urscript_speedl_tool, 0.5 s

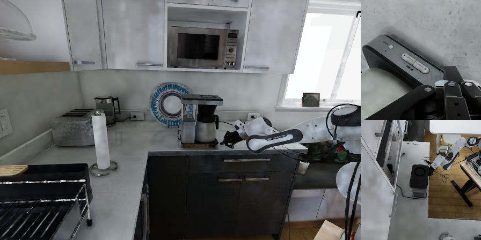R 304 504 1102, -56 65 52, 3 65 -76, 0. Camera 716, 1 30 95, 100 -3 0

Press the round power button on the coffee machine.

speedl(in_tool([0.000, 0.000, 0.001, 0.00, 0.00, 0.00]), a=5)
rq_move(255)
